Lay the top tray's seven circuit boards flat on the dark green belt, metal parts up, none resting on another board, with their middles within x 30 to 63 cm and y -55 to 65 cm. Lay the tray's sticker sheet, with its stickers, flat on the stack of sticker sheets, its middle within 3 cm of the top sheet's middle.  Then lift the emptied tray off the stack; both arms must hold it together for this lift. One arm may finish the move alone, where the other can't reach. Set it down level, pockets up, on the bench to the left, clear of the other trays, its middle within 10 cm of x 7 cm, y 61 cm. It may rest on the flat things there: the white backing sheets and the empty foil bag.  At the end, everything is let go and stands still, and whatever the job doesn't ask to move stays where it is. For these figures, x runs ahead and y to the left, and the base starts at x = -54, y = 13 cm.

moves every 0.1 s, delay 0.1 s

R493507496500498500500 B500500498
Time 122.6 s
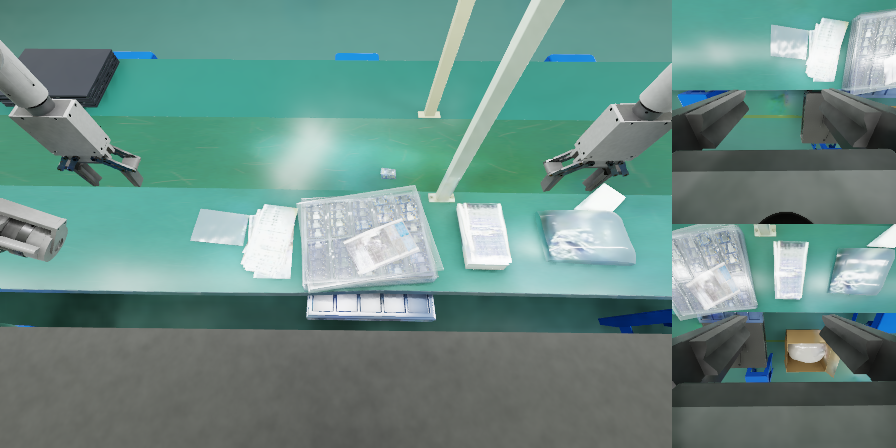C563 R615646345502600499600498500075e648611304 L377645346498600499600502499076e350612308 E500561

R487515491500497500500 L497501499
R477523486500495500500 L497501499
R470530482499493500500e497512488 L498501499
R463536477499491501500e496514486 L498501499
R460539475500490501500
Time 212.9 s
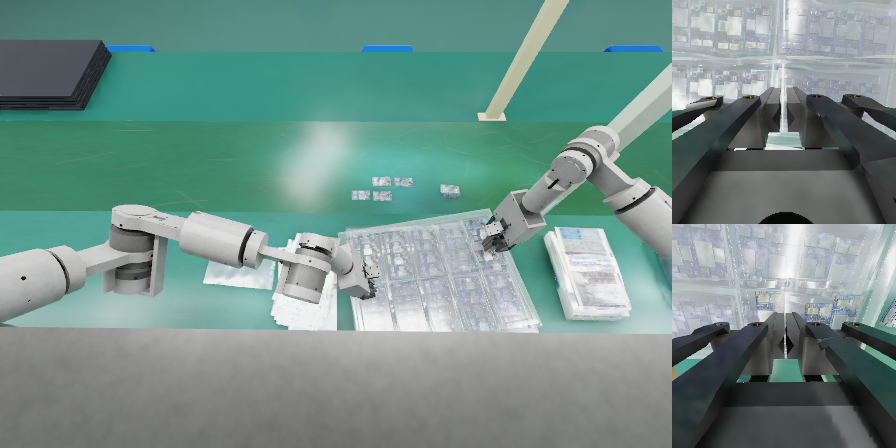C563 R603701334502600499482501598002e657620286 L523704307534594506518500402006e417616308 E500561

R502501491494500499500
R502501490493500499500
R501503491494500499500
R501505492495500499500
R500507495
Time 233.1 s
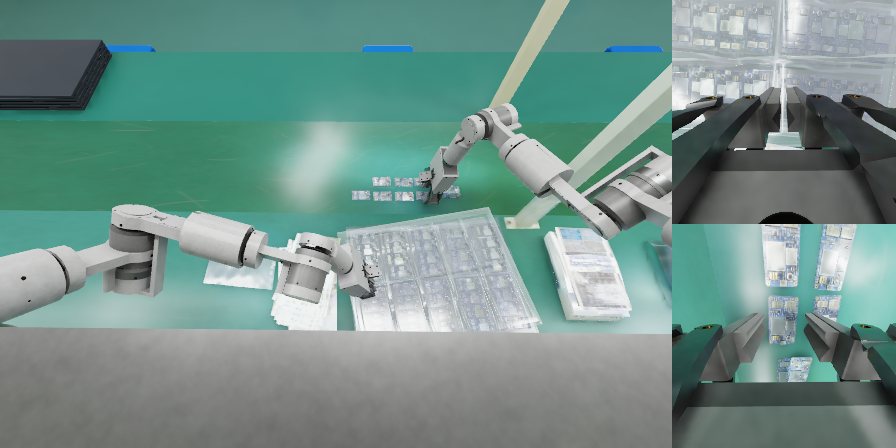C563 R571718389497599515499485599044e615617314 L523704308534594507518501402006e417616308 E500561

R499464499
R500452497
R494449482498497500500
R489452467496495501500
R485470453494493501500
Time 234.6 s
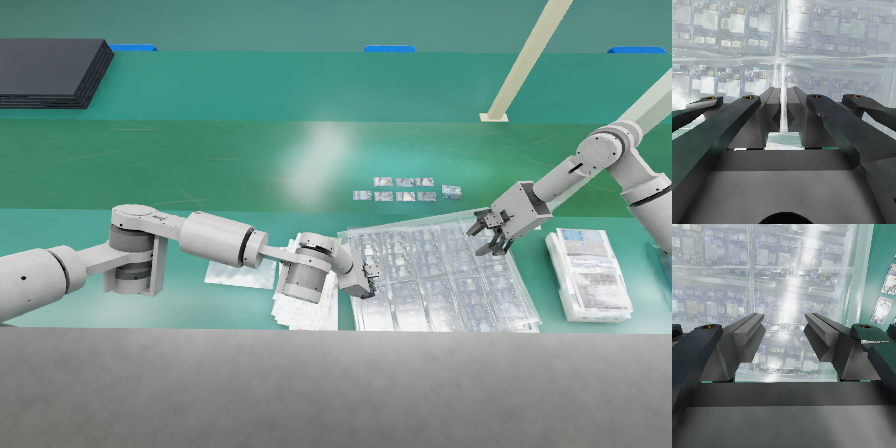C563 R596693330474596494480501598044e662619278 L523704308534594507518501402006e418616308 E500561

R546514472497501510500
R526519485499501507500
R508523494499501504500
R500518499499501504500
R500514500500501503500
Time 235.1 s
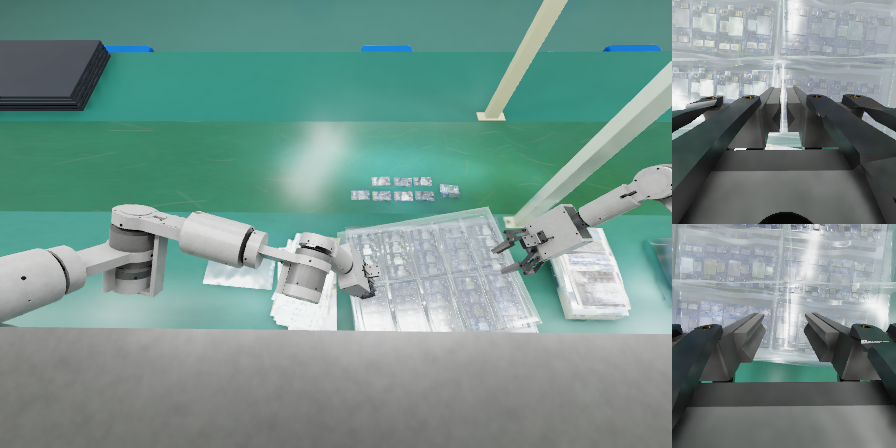C563 R607702323461592493481500598044e674614263 L523704308534594507518500402006e417616308 E500561

R499507500500500502460
R499501500500500501460
R500500500500500500468
R500500501500500500487
R500500501500500500495
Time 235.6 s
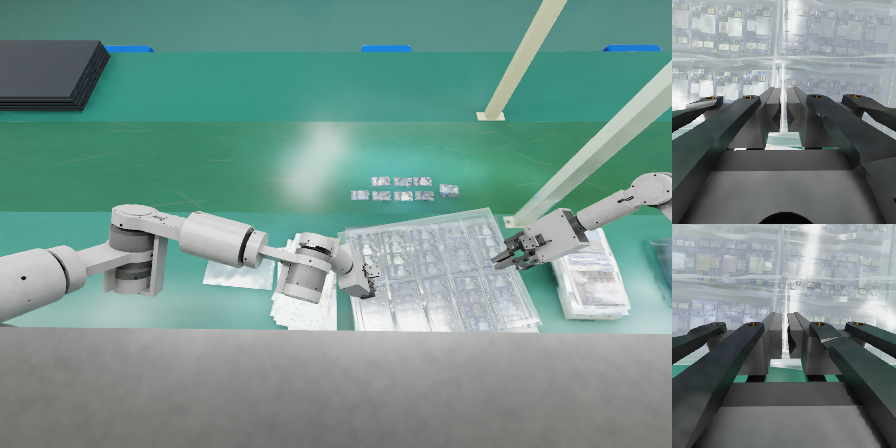C563 R607704323460591493481499598005e674614262 L523704308534594507518501402006e417616308 E500561

R500500500500500500495
R500493500500500500495 L500493500
R500486500 L500485500
R494476500 L494476501
R488469500 L487470503
R468479500500501500495 L467479503500502500495
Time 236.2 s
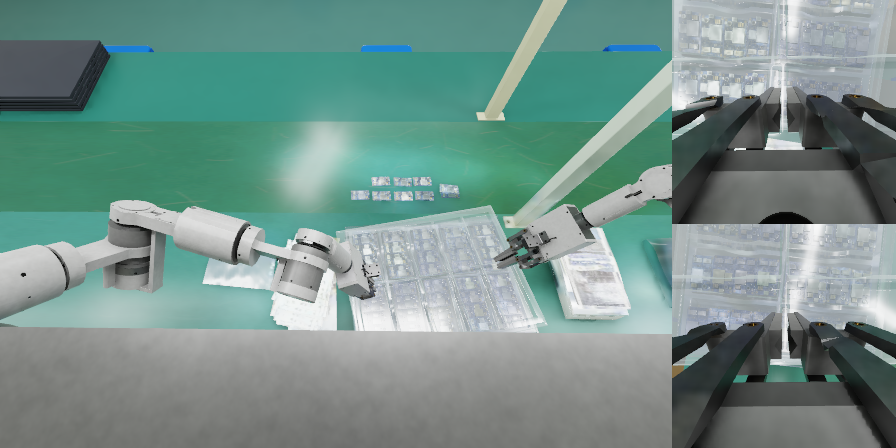C563 R603693323460591492482500598006e671615264 L518694307534594506518500402006e410615311 E500561

R450491500500502500495 L448492506500502501495e451500513
R442497500500502500495 L439499509500502501495
R440500501501502500495 L437502509500502500495
R438501500501502500495 L435504510501503500495
R438501500500502501495 L435504509
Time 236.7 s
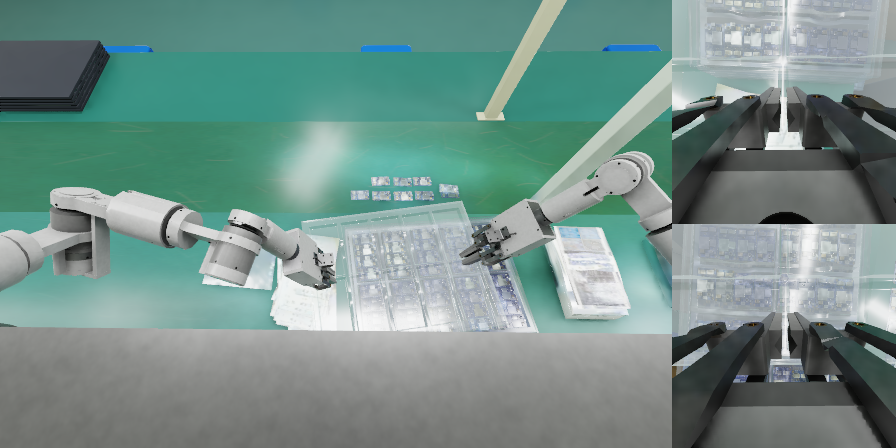C563 R572692323460591494487500599006e656624272 L487693311534594505513500401006e382613313 E500561

R437501501500502501495 L436502508500503501495
R437501500500502500495 L434503509e435491483
R437500500501502500495 L434503509500502500495e435489477
R437501499 L436503507500502500495
R437501499500501500495 L435503508500502501495
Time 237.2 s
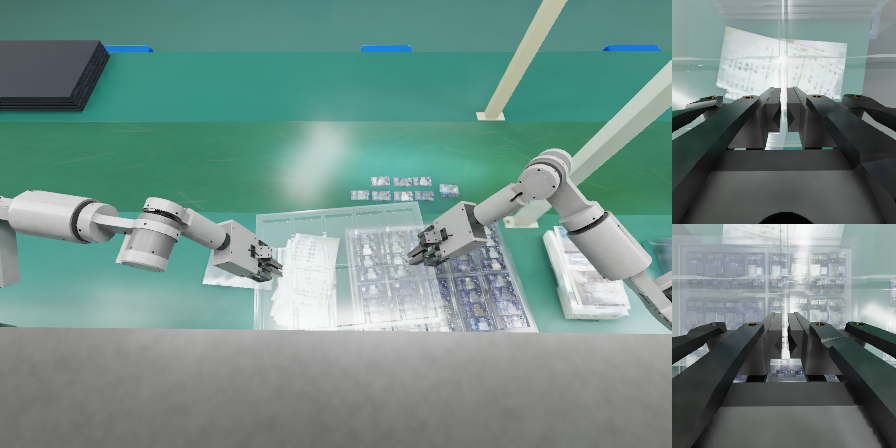C563 R539693323460592496491500600006e630633280 L453694315534594503508500400006e348604306 E500561

R438501500500502500495 L435503508500502501495
R437500500501502500495 L434502508500502501495e447469473
R437500499501502501495 L434502507500502500495e451467471
R437500499500502501495 L436503505500502500495
R437501499500502500495 L435502507500502501495
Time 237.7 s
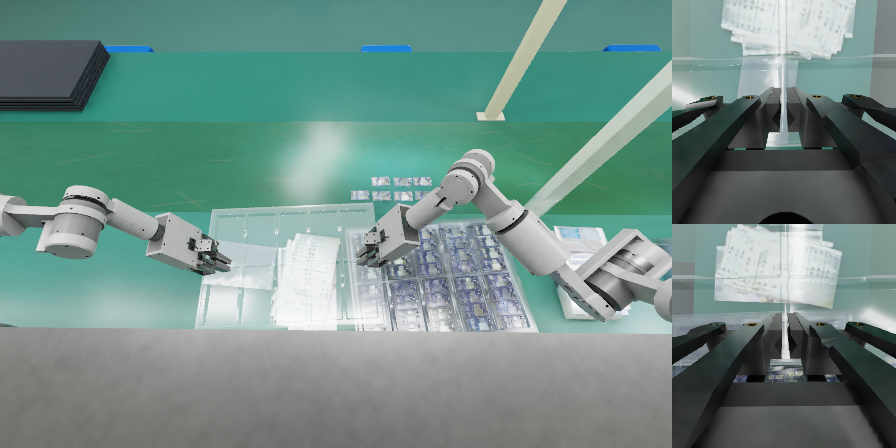C563 R505694322459591498496500600006e603633285 L419695319535594501503500400006e323587295 E500561

R438502500501502500495 L436503508500502501495
R439502499501502500495 L437504508500502500495
R450515499 L448517506e485480485
R459527499500501499495e470488508 L459530505500501500495e494498489
R476532499e484492508 L480538501
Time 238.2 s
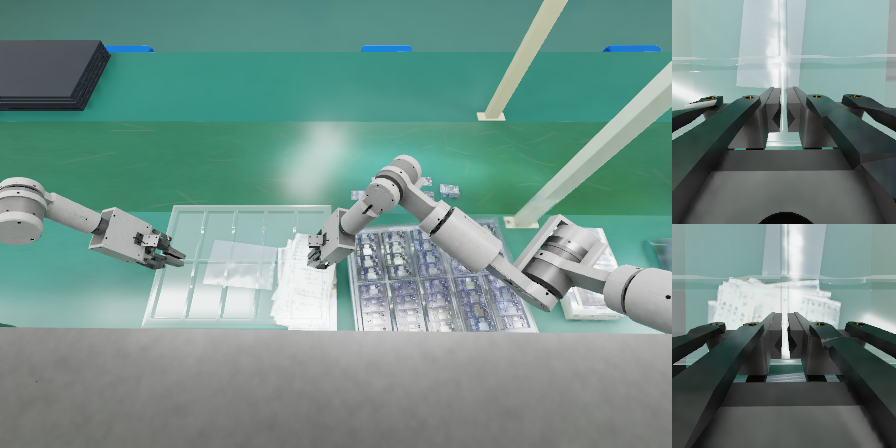C563 R478702322460592500500500600006e583629287 L392704323535594501499501400006e314575289 E500561

R493537501 L494543500500499499495
R499532500 L501535499
R500524500500500499495 L501527499
R500518500 L502518499
R500513500 L500513500
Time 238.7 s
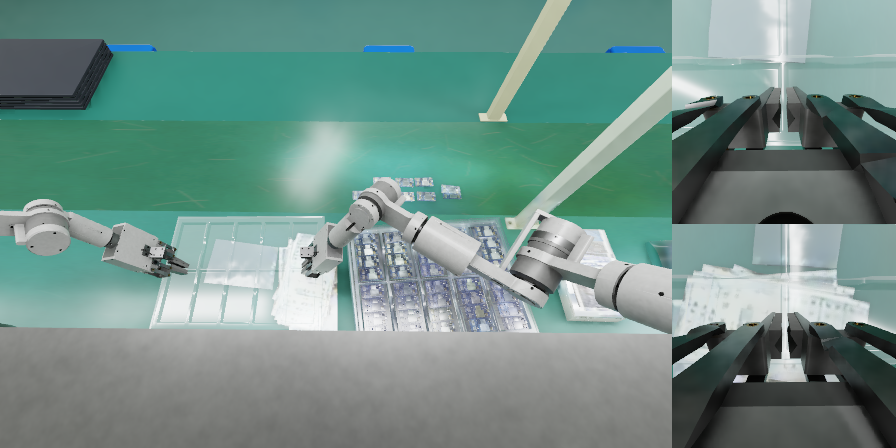C563 R477716323461592501500499600006e579628288 L391719323536593501500501400006e317582289 E500561

R500506500e502498506 L500507500
Re502498507
hold
hold
hold
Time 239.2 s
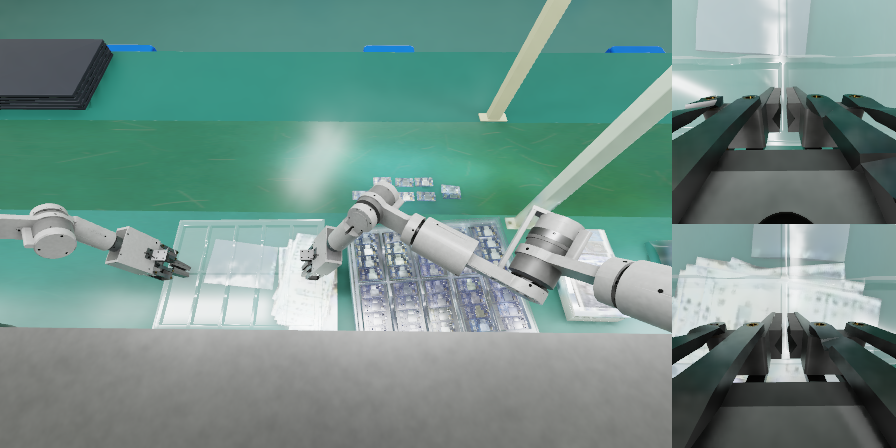C563 R477717322461592500499499600006e579627288 L391720322536593500500501400006e318584290 E500561

R500500500500500500518 L500500500500500499518
R500500500500500500518 L500500501500500499518
R500500500500500500516 L500500500500500500516
L500500500500500500505
hold
hold
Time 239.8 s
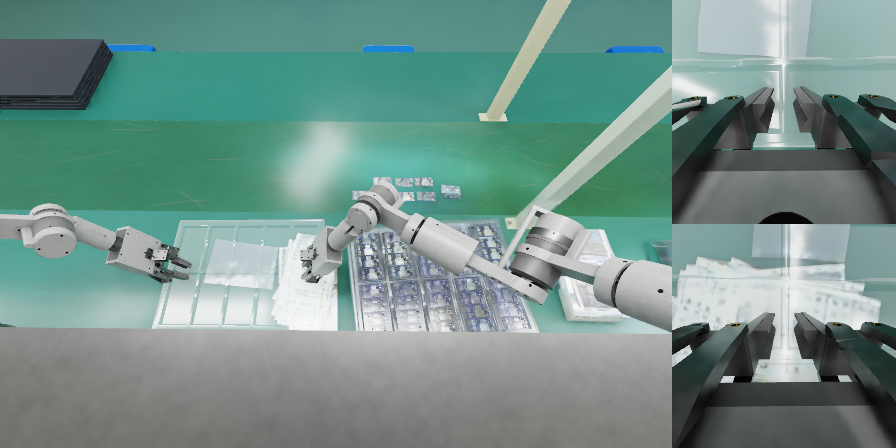C563 R477717322461592500499499600022e579627289 L392720323536593501500501400022e317584290 E500561

hold
R501493500 L499493500
R502485500 L499485500
R504473500 L497473500
R506464500 L495463500
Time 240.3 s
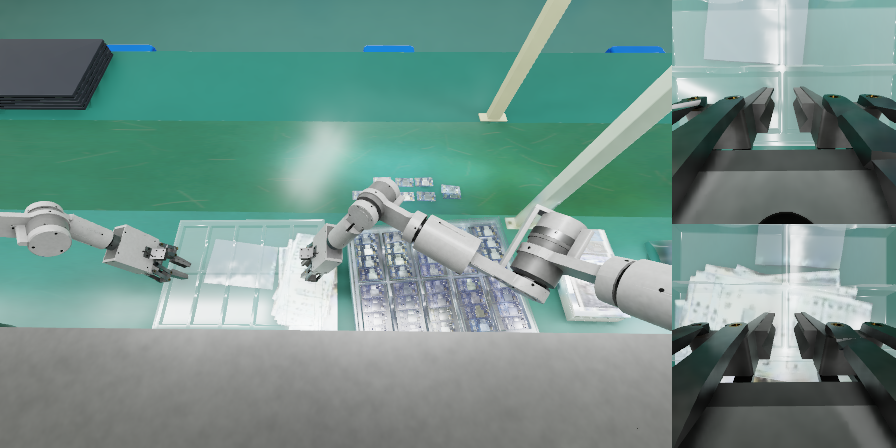C563 R478708322461592500499500600022e581627291 L392711322537593500500500400022e315578289 E500561

R505461501e509496515 L493461501
R505462501e508494518 L494462501
R503471501 L495472500
R503482501 L497481501
R502491500 L497491501
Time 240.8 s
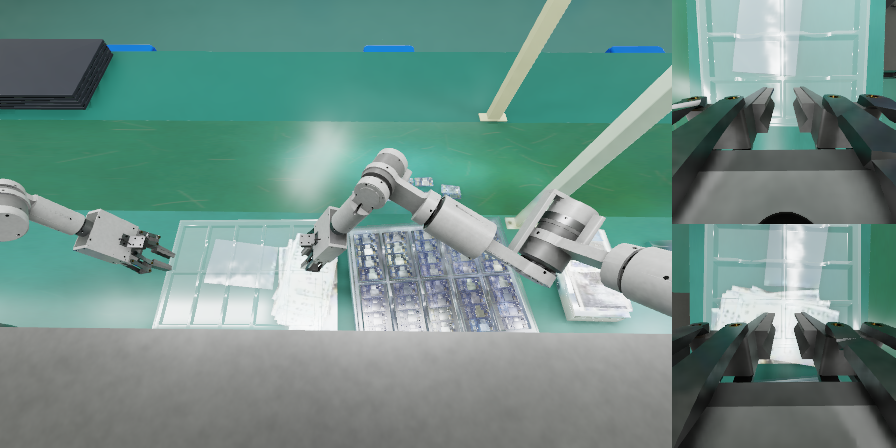C563 R480693322461592500499499600022e584626295 L390696322537593500500500400022e310567287 E500561

hold
hold
hold
hold
hold
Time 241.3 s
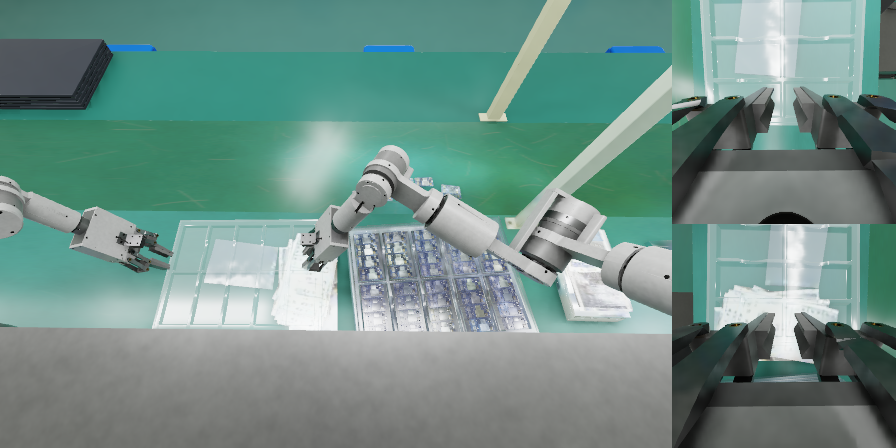C563 R480693322461592500499499600022e584626296 L389696322537593500500500400022e310566287 E500561

hold
hold
hold
hold
hold
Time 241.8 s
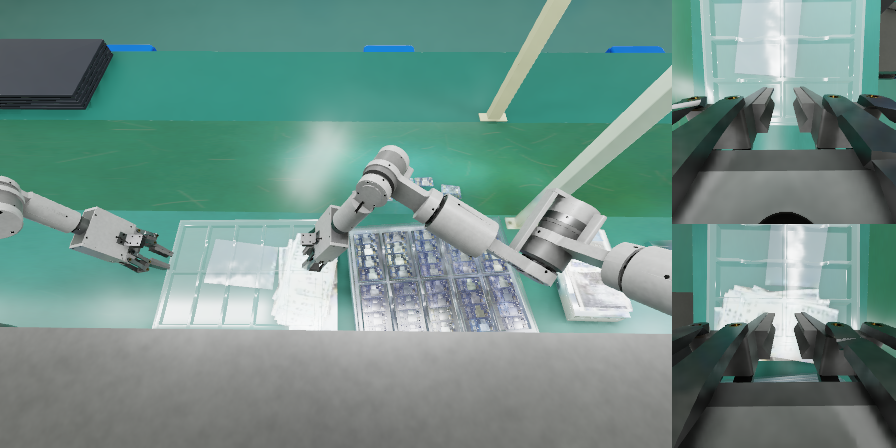C563 R480693322461592500499499600022e584626296 L389696322537593500500500400022e310566287 E500561

hold
hold
hold
hold
hold
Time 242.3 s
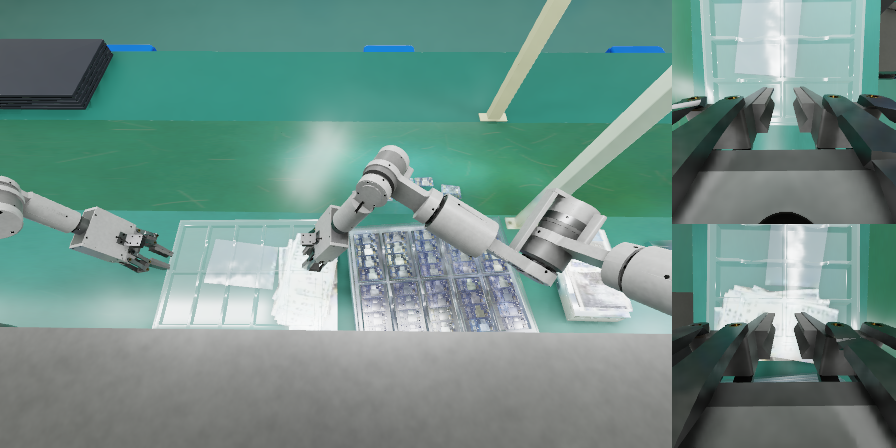C563 R480693322461592500499499600022e584626296 L389696322537593500500500400022e310566287 E500561

done
